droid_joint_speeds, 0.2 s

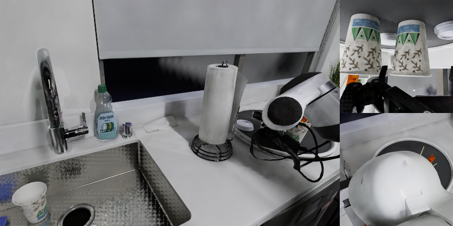R joints -44 17 52 -136 -107 118 138, 594 -78 126, 56 -69 -45, 77 64 -3, 88. Camera 134 561 449, 83 -35 -42, -37 -93 5

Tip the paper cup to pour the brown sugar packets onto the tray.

[0.07, 0.14, -0.07, 0.05, -0.12, -0.14, 0.12, 0.00]
